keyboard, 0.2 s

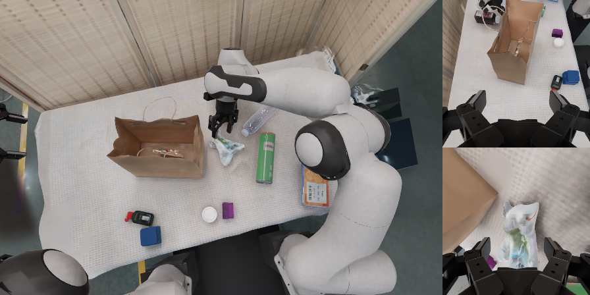R 3 937 367, -10 79 -61, 73 47 49, 72. L -487 567 211, 56 82 12, 21 0 -98, 85. Camera 1008, 0 95 31, 100 0 0

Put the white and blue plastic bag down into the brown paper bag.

R> a2 f13 s10 x1
